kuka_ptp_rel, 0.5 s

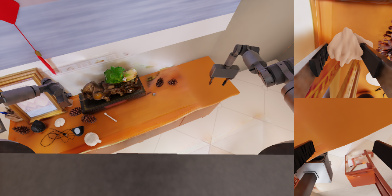R joints 166 -62 -132 6 41 78 -10, 705 -534 168, -13 1 -99, -7 -100 0, 96. L joints 52 42 -18 -58 -56 55 24, 596 616 70, 11 6 -99, -87 -47 -13, 50. Torso joints 177. Base. Camera 64 0 1036, 51 0 -86, 0 -100 0

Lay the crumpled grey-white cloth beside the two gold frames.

L: PTP_REL {A1 0.06, A2 3.36, A3 1.18, A4 7.42, A5 -1.94, A6 -3.61, A7 3.32}
L: GRIP(43.0)
